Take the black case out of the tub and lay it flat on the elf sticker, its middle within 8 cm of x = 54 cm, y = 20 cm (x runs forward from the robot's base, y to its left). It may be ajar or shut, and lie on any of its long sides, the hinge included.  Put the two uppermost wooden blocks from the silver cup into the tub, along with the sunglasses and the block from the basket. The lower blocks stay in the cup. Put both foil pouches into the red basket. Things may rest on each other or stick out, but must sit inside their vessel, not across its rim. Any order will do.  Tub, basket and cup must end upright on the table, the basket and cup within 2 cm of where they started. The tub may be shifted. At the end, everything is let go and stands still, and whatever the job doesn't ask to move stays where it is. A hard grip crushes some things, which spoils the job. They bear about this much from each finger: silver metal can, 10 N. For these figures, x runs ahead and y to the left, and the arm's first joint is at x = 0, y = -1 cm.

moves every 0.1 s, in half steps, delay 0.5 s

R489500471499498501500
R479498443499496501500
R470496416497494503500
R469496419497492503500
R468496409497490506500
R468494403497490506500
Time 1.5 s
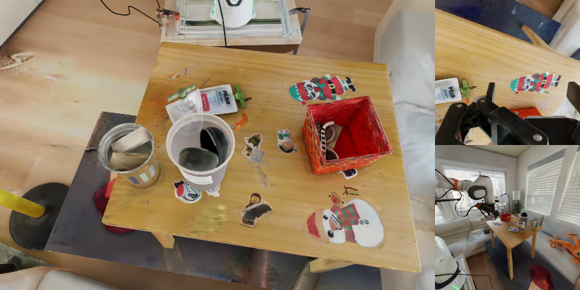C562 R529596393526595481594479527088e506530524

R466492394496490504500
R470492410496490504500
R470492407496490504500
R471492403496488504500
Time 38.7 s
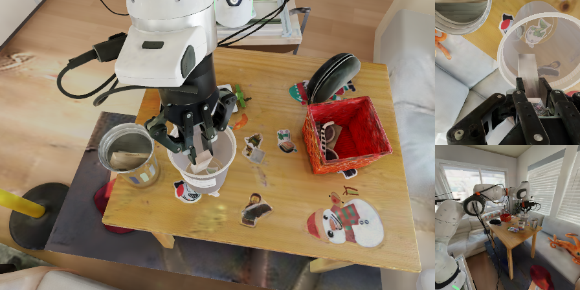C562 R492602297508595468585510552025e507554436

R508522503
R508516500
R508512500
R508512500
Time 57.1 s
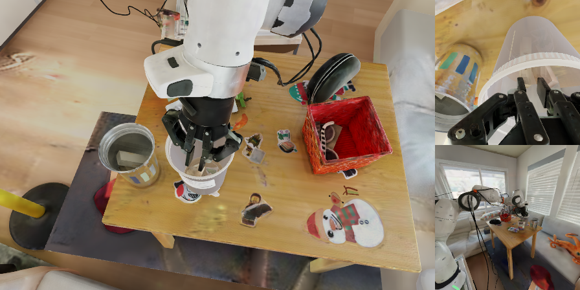C562 R489613301480594472592508463022e517550440

R559460533506500506500
R561466535507500507500
R571464540508500506500
R584472539508500506500
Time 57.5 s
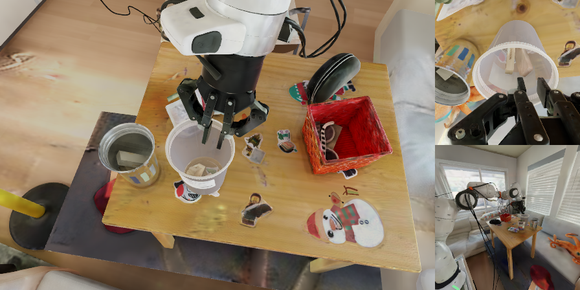C562 R500599306480595475594511467022e520548442

R588480538508500506500
R587490536508500506500
R557488525506502506500
R553496521506502506500
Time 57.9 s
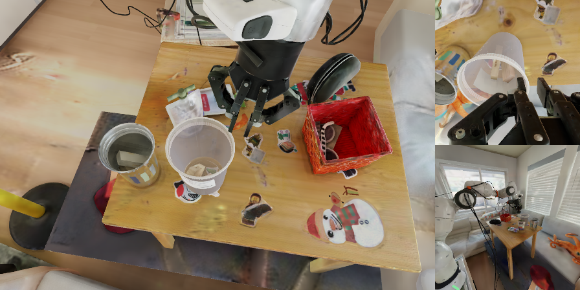C562 R510597309478595479595515471022e523548443

R556504518506502506500
R567512519507500507500
R556508513504502507500
R561508511504502507500
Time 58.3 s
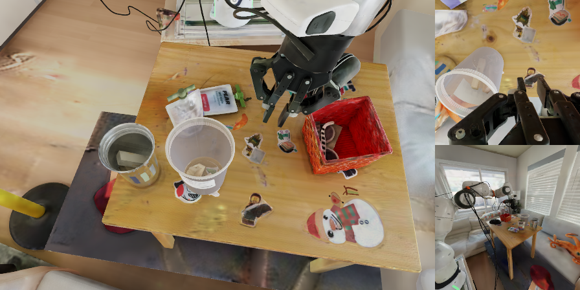C562 R525598314477596483595518475022e527548444

R563510511504502507500
R569512512507500507500
R558506508504502507500
R551504504503502506500
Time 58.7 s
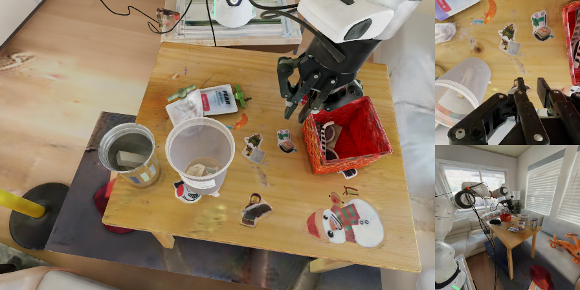C562 R533601317476596486595520478022e530548444

R542500504501502507500
R537496504501504507500
R532494502500504506500
R528492501500504506500
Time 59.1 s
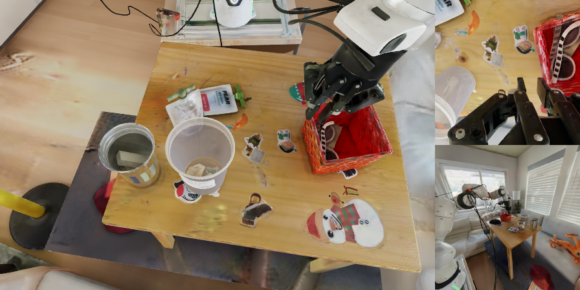C562 R543606320475596490596523482022e534550443

R521490499498504504500
R517488500498504504500
R514486500498506504500
R514486500498506504500
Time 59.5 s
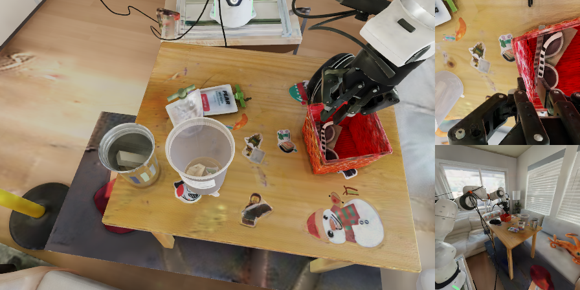C562 R552609321473596493596525485022e537553442

R517486500498506504500
R513486499498504504500
R509484497497506503500
R503482497497506503500
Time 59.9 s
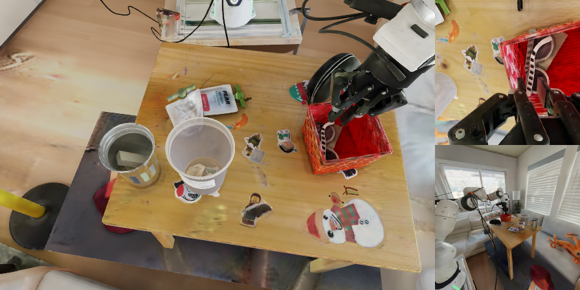C562 R555611322473596493596526486022e539555441

R500482497497506503500
R499480499497506503500
R499482499497506503500
R499484499497504503500
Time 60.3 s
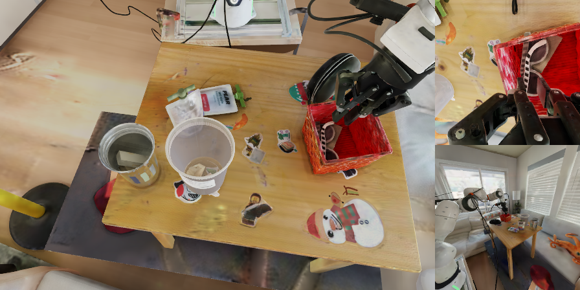C562 R557612322472596494595527487022e540557440

R499490499
R499496499
hold
hold
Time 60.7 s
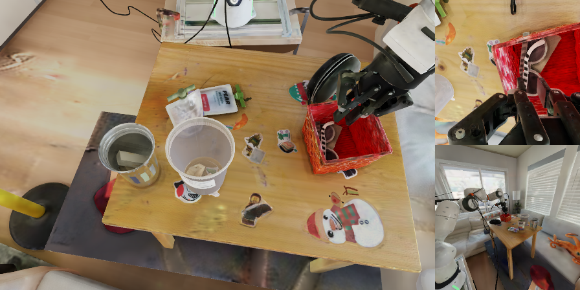C562 R557611322472596494595527485022e540557440

hold
hold
hold
hold
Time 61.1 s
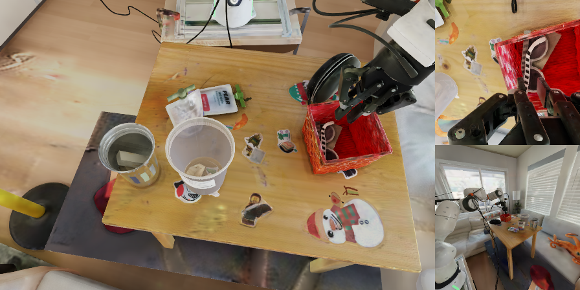C562 R557609322471595494595528484022e540557439

R497526497500502500500
R492552494
R488578490500504503500
R485594487498504504500
R483588488
R483576494
R487556498
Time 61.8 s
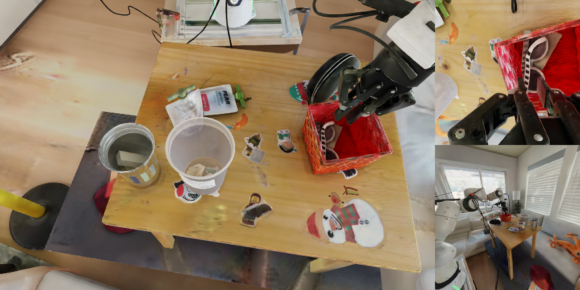C562 R557611322470595494594529483022e541558439

R487540501
R490528504
R490522504
R491514505
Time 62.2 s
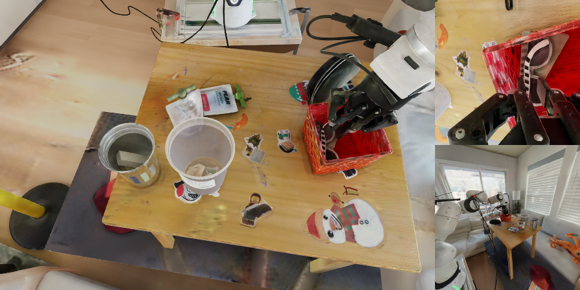C562 R555624320468595496593531482022e541560438

R493508507
R493502507
R494500508
R494500508497500497479
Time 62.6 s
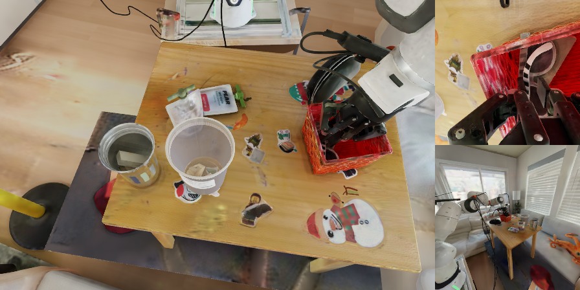C562 R554629320467594496593531482022e541560438

R494500508497500497479
R493502513499500499481
R493504515501500499491
R494508514503500500494
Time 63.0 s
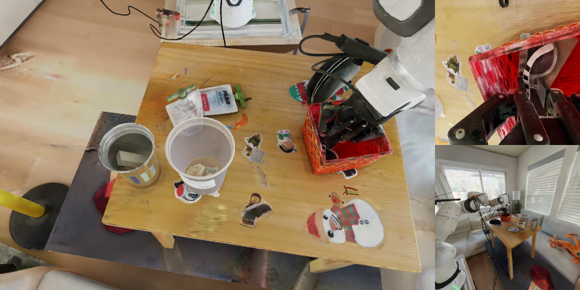C562 R554630320467594496593531482022e541560438

R496508510503502500494
R497508506501500501494
R500506500
hold
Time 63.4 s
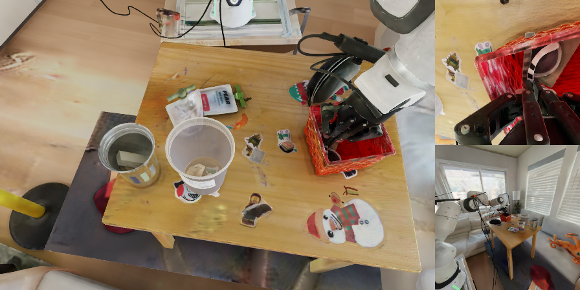C562 R554629319469595493594530482006e541558439

hold
hold
R508478500
R517452500
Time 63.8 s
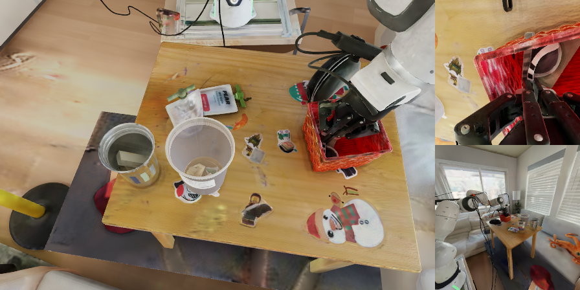C562 R553630321469595494594530482006e541557440

R525420515490500501494
R529394528482500501494
R529372547470502504494
R527362563462502503494
R516354560456500503494
R506352552453500503494
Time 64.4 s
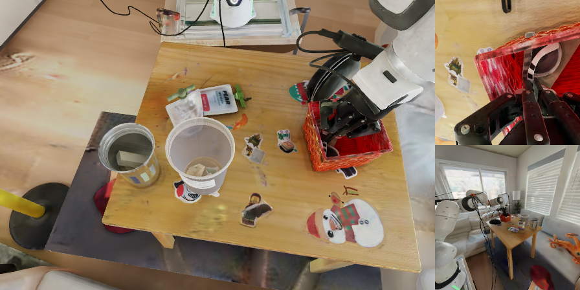C562 R554628321468595494594530482006e541556441

R492350535450498503494
R484348518449498502494
R487396510463498499494
R490442507479500498494
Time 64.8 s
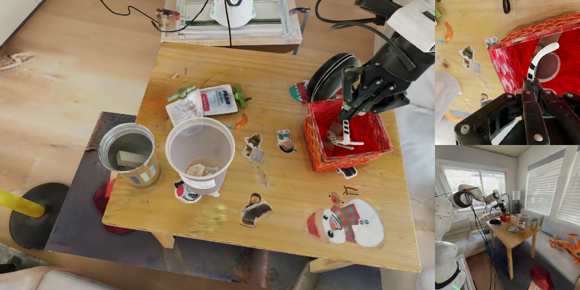C562 R560607325464590476592530476006e539545453

R494478503490500498494
R497494494
R500494492
R502490490
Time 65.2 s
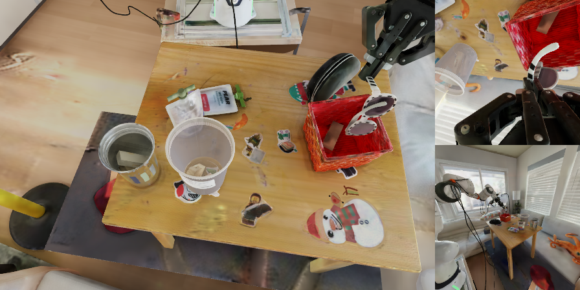C562 R559585329462581455592526469006e533535466

R502486493
R500488494
R502490496
R500490497
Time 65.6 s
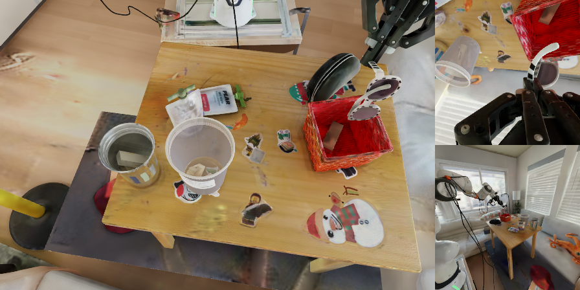C562 R558584330463580452592524469006e530533470

R500492497
R500496497
hold
hold
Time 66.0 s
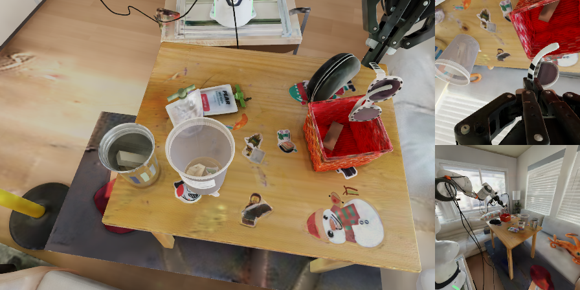C562 R558583329463579451592524469006e530533470

hold
hold
R472496491500492500494
R444490482500484500494
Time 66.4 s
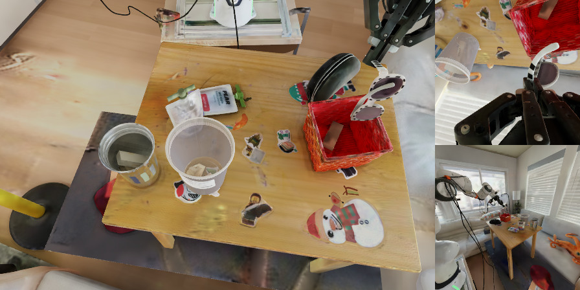C562 R558582329463579451592523468006e530532470

R420486474500476500494
R430492484501478499494
R428494491503474497494
R431496494503470497494
R425494491503466494494
R441498496503472494494
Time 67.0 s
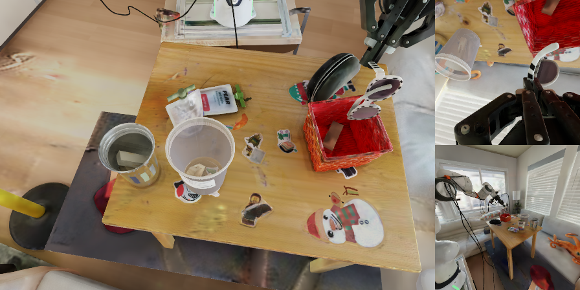C562 R553580326464578449593524471006e529532470

R438498496503470494494
R438498493502468496494
R432496490502466496494
R421496484500462497494
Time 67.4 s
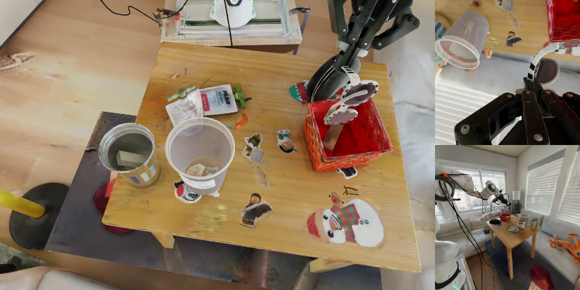C562 R541578321469577445595525481006e524531472

R417494482499460496494
R430496487499462496494
R430496484497460497494
R430496481497456497494
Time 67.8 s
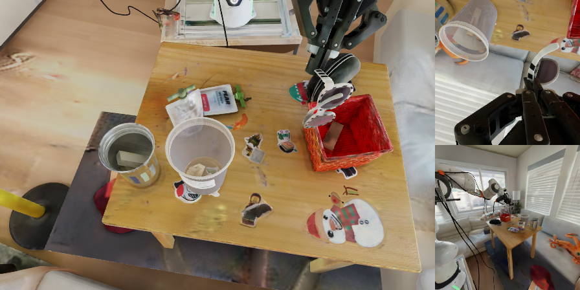C562 R530576318476578442597525493006e519530473

R447498485496462498494
R441500479497460500494
R437502472496456501494
R432504463494450500494
